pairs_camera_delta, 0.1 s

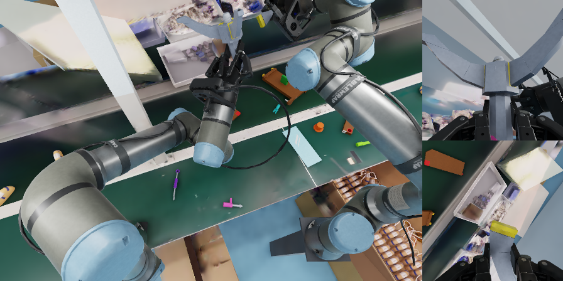R 177 -391 713, -38 -29 88, -74 -48 -48, 31. L 63 -251 625, 23 -96 13, 80 12 -58, 32. Camera 1008, -2 -46 -89

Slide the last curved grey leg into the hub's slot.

R: position x=-87 y=+25 z=-106 rotation rx=+1.6 ry=-14.2 rz=-0.6 grip=-31 | L: position x=+0 y=+0 z=+0 rotation rx=+0.0 ry=-0.1 rz=+0.0 grip=-31
